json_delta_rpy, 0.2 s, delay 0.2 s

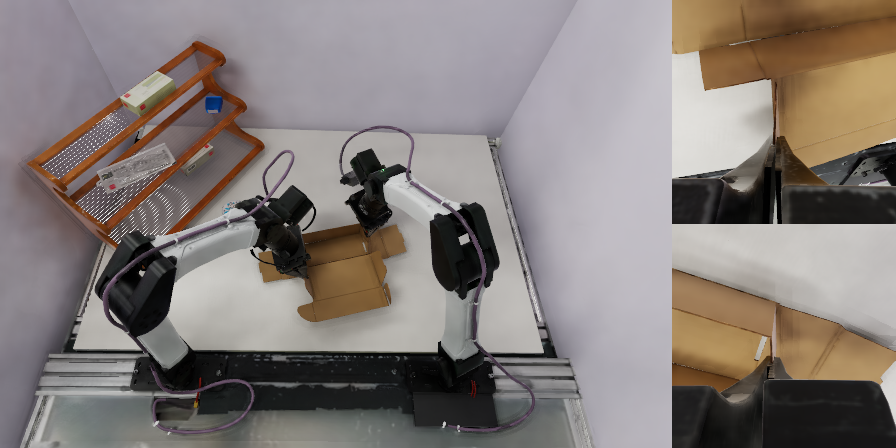R 356 -123 47, 19 16 -97, 55 -84 -3, 1. L 217 36 86, 12 -31 -94, 24 -91 33, 2. Camera -184 1 969, 52 -4 -85, 0 -100 5

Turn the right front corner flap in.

{"right": {"position": {"x": -0.2, "y": 0.8, "z": 0.1}, "rotation": {"roll": -0.3, "pitch": -0.1, "yaw": -0.7}, "grip": 0.00}, "left": {"grip": 0.00}}
